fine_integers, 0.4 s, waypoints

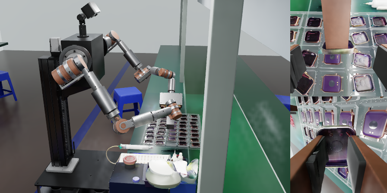R 503 -98 99, 0 71 -71, 0 -71 -71, 19. L 500 -54 125, 0 -71 -70, -100 0 0, 66. Camera 517 -1776 874, -10 93 -34, 99 10 0
50336,-9767,9888,-23582,10,-59,1918,50017,-5351,12511,17533,-17554,7340,6601

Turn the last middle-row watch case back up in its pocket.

50272,-9771,9849,-23651,94,-46,3000,50303,-8136,9511,17605,-17524,7362,6454
